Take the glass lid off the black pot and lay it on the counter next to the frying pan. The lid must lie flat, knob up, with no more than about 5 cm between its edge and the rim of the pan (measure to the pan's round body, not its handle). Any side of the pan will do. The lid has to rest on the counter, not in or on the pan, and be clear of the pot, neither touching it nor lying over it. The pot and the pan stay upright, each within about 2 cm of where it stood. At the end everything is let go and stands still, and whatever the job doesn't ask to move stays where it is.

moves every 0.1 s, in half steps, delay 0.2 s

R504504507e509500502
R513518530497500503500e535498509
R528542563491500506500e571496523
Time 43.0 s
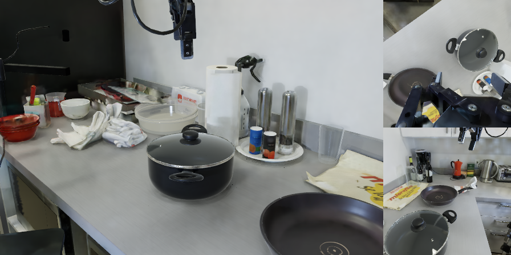C519 R495524427503596528483473595089e384456359

R544570605485500507500e612500545
R556600643479500509500e649508572
R559630673475498508500e670524602
R553654693473498506500e673542628
R538670701472498502500e659562647
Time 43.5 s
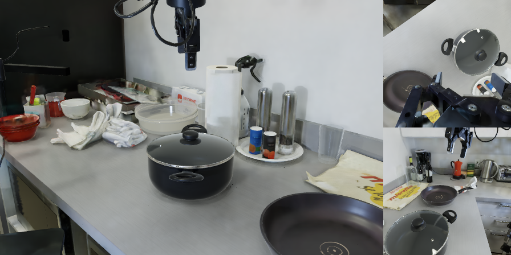C519 R497534440500598521482479596089e395456364

R522674696473498500500e635578657
R510662676474498495500e603584651
R505634642478498493500e573580629
R509590598484500493500e547562594
R518544555492502493500e527538556
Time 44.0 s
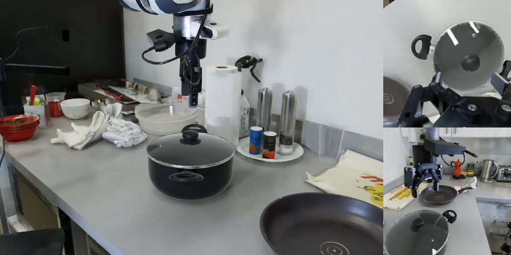C519 R498563471497600507479493597089e418464385

R524508523497502495500
R526490507499504494500
R519486502
R513490501
R506494501
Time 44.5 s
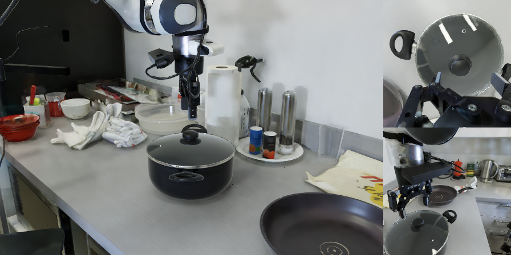C519 R498576484499600501478499598089e424472397

R504496499
hold
hold
hold
hold
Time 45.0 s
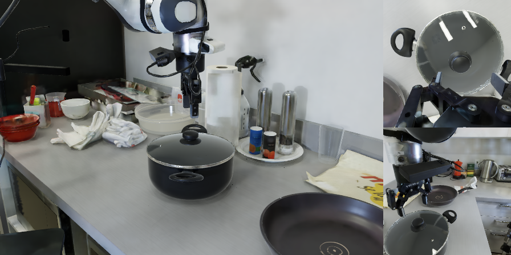C519 R499574484500600500479500598089e424472397

R500530500
R500560500
R500564500
R503570503
R503570503
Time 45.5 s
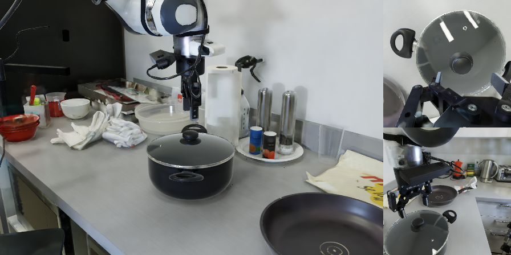C519 R499576484500600499479501598089e424472397

R500556502
R500544500
R498526498
R498514498
R498506498
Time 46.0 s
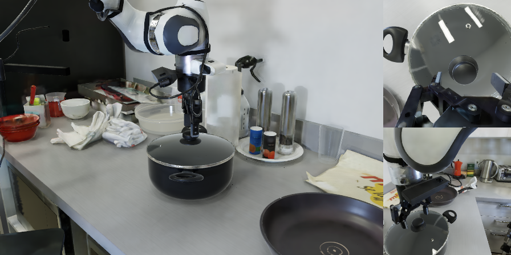C519 R499588484499600498479502598089e427476401

R498504498
R498504498503500497460
R497504497503500497460
R497504497502500500460
R495502495502500500460
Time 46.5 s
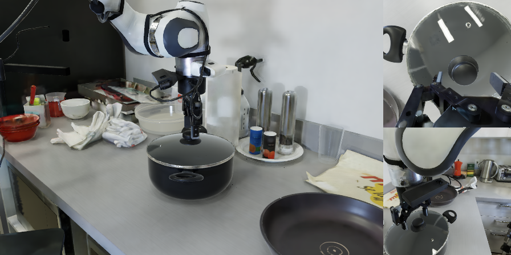C519 R500589485500600499479501598080e427477402

R497498495502500500460
R497494497502500500460
R496494499502500500460
R496494499500498502460
R496494499500498502460
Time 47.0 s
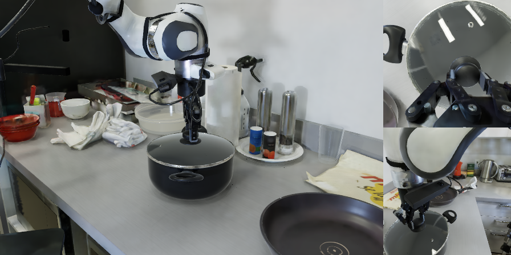C519 R500591484501600500479500598046e427476401

R496494499
R496494499
R496494499
R496494501
R498488500
R500480500
R502466500
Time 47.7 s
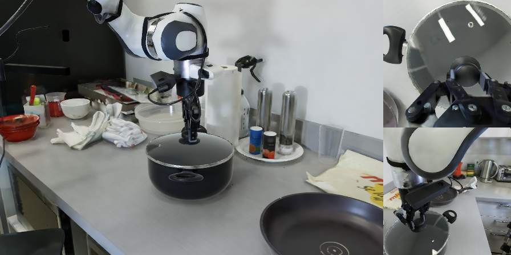C519 R499590484500600500479500598046e427476401

R502452500
R502430502
R504412501
R505428505
R508450507
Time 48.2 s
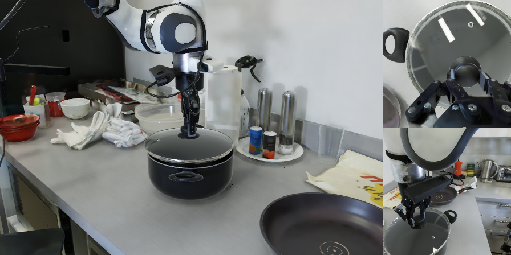C519 R498585483500600500479500598046e426474399

R508476508
R510492510
R510498510
R512498510
R512498510
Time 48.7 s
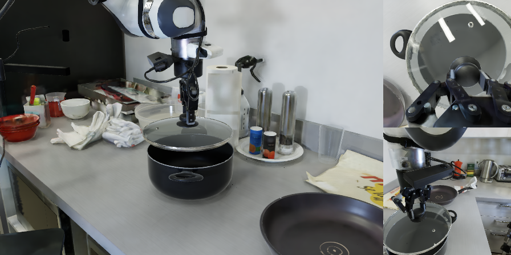C519 R498577483500600500479500598046e423472397

R513498512
R510502510
R506504509
R503504505
hold
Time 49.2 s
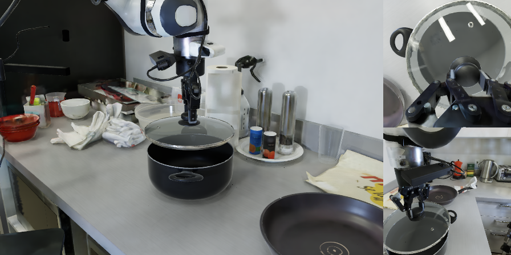C519 R499577483500600500478500598046e424472397

hold
R498498498
R497496497
R497496497
R497498497
R497498497
R497498497
R497498497
R497498468
R498498437
R497498429
R495498411
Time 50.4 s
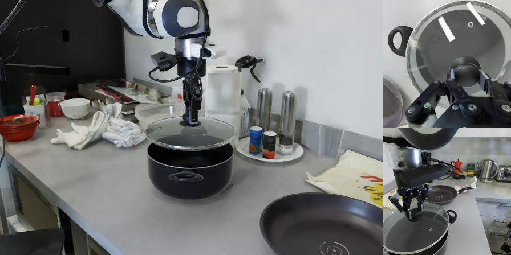C519 R500578483500600500478500598046e425473397

R494498405
R492498397
R493500420
R492500418503500495490
R491500414505500495490
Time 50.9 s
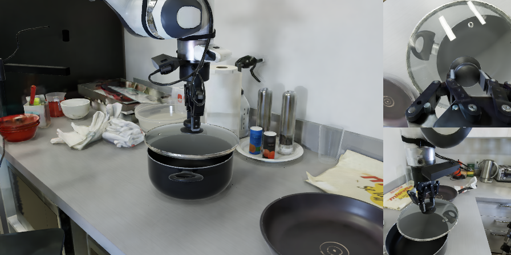C519 R501577470498600498478501598046e423469392

R494500405505500495490
R493500420505500495490
R494498415505500495490
R493498413505500495490
R494498405505500495490
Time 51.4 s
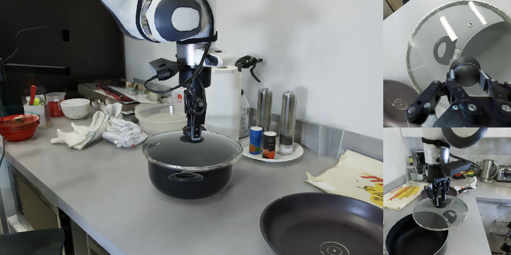C519 R501578455498600498479501598046e419464384

R495498423505500495490
R495498419505500495490
R494498417505500495490
R496498407503498495490
R495498423503498495490
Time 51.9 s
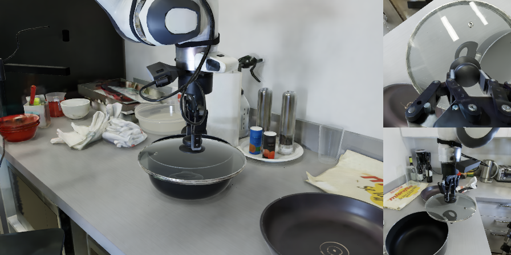C519 R501578439498600498479501598046e414461377

R497496421505498493490
R498496416505500493490
R500498406503500493490
R499498422503498493490
R501498420503498493490
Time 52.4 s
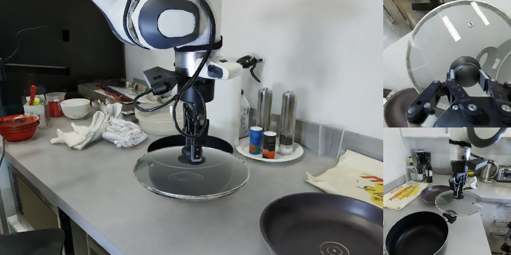C519 R500578426497600499479500598046e411459371

R500500416502498491490
R502502405502498491490
R501502422500498492490
R500526436500498492490
R500552453500498492490
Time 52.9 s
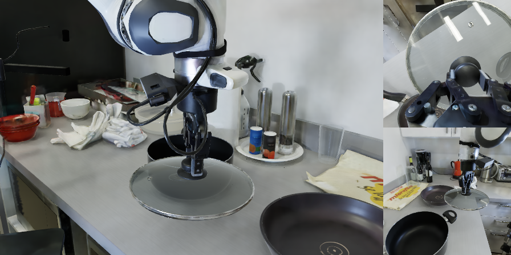C519 R500579409496600500480499598046e407457366

R502576461500496492490
R504594471500498492490
R508604480499498494490
R510594490
R511592495
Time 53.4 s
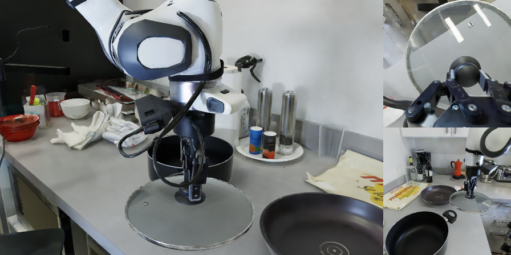C519 R499586401498600500479499598046e407457364

R512584499
R512572499
R510562500
R509552502501498494490
R509542502503498493490
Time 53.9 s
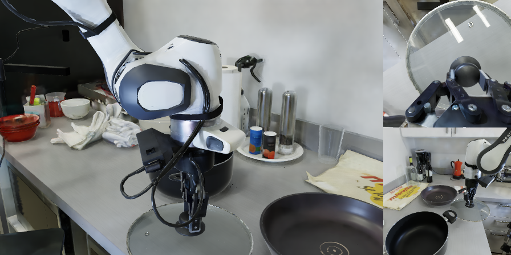C519 R499604400497600499479500598046e418461371

R509536502503498493490
R506530501
R506526501
R506524499
R508524498
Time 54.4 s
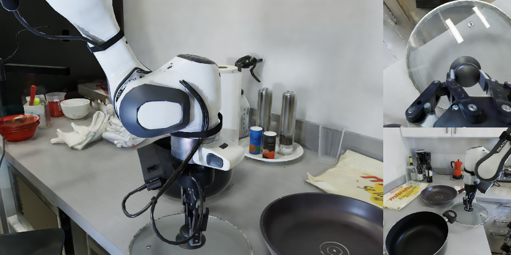C519 R500611400498600500479500598046e423463375

R508520498
R507518496
R507512496
R508508498
R508504498
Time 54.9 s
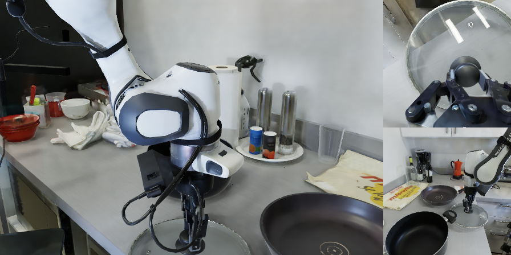C519 R499614400498600500479500598046e425464376

R508504498
R510504498
R510504498
R505504497
R502504498
hold
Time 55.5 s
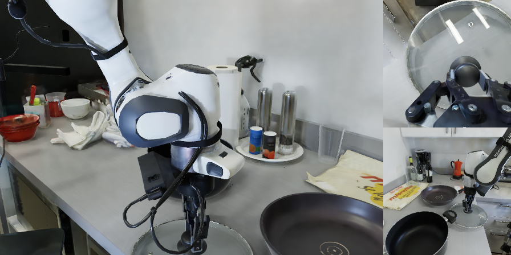C519 R501614400500600500478500598046e425465376

hold
hold
hold
hold
hold
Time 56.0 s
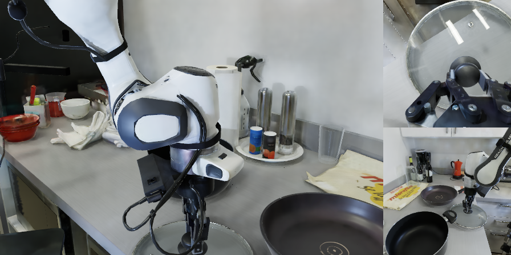C519 R501615400500600500478500598046e426465377

R500496500500502500540
R500496500500502500540
R500494500500500500540
R498492498498500502535
R495462497498500502525
R493430495498500502516
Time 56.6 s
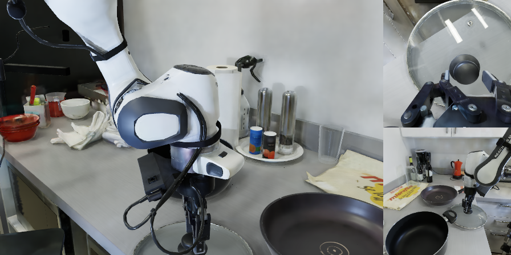C519 R501614400501600501478500598068e425464376

R490390494497500505506
R488358492497502505500
R488388492497504505500
R486428493497504503500
R486474491495504503500
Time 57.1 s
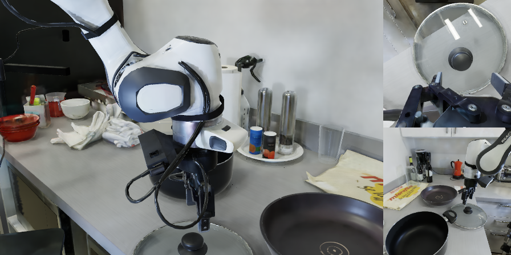C519 R502602401502600502477498597089e418461371

R483504489491504506500
R483518489491504506500
R486516491491502506500
R492514493493502504500
R497510497
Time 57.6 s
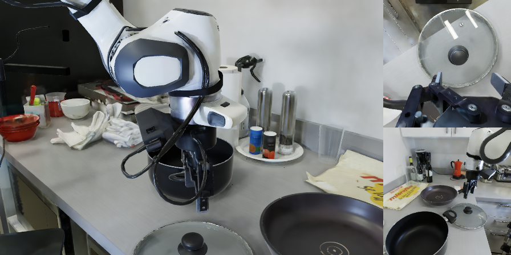C519 R501592401502600502478498598089e410458366

R502506500
hold
R504498501
R506496501
R506496501
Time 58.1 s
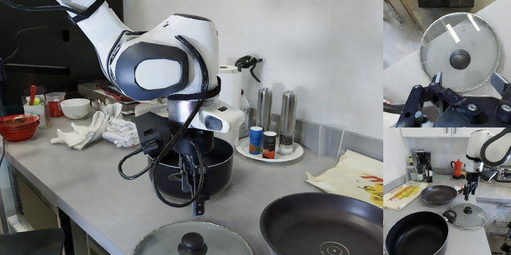C519 R500594400500600500479500598089e411458367

R504496501
hold
hold
hold
hold
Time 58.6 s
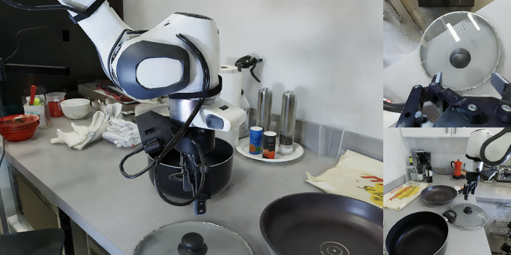C519 R500593400500600500479500598089e411458367

hold
hold
hold
hold
hold
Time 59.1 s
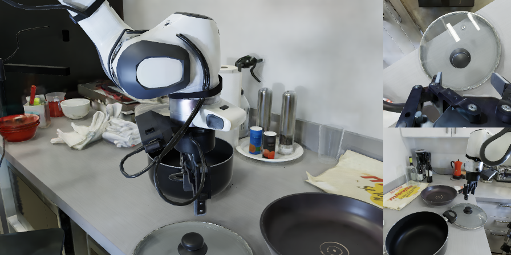C519 R501593400500600500479501598089e411458367

hold
hold
hold
hold
hold
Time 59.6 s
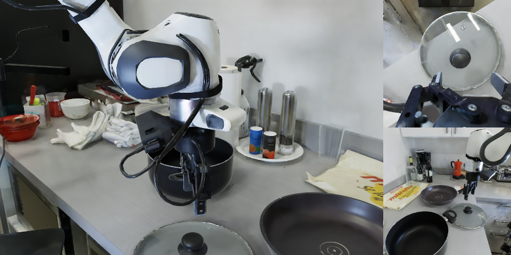C519 R500593400500600500479501598089e411458367

done
